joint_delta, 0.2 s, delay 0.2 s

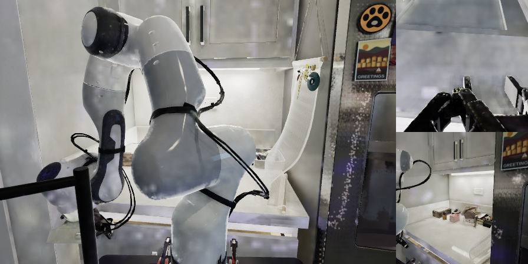R joints 39 32 13 -136 -87 146 138, 315 341 -115, 46 -16 -87, 14 98 -10, 47. Camera -408 3 414, 98 0 -21, 0 -100 0

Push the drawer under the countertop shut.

R474540480546491522455501
